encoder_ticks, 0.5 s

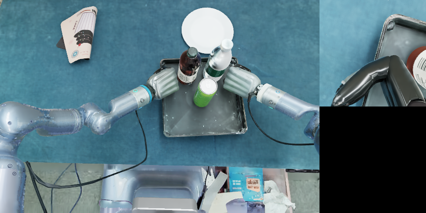R joints 59 -91 -33 -43 -87 65 -23, 487 -245 60, 16 -19 -97, 32 94 -13, 6, tips -26 101 101, -46 111 127, -49 80 93, -60 80 76, -71 82 58. L joints -68 -99 -12 -70 65 29 65, 460 26 57, 20 8 -98, 35 -94 -1, 5, tips 13 91 113, 35 102 144, 41 67 105, 50 71 82, 66 73 70. Camera 160 12 866, 26 2 -97, 5 -100 -1
2720,1013,1670,1555,1060,2791,1790,6,-26,101,101,-46,111,127,-49,80,93,-60,80,76,-71,82,58,1276,917,1917,1247,2783,2381,2784,5,13,91,113,35,102,144,41,67,105,50,71,82,66,73,70

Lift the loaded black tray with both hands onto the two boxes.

2725,1017,1670,1540,1066,2782,1787,27,-26,101,101,-46,112,128,-49,80,93,-60,80,76,-71,82,58,1276,915,1918,1246,2779,2384,2792,26,13,91,113,35,104,145,41,67,105,50,71,82,66,73,70
